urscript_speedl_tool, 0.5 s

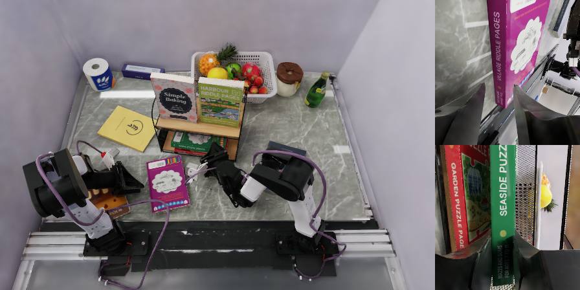R -2 896 513, -52 21 83, 3 -96 27, 21. L -264 932 374, 77 55 32, 54 -83 13, 37. Camera 969, 2 86 51, 100 -2 0

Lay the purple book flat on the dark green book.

speedl(in_tool([-0.007, -0.006, 0.007, 0.00, 0.00, 0.00]), a=5) # right
rq_move(255) # right
speedl(in_tool([0.000, 0.000, 0.000, 0.00, 0.00, 0.00]), a=5) # left
rq_move(148) # left
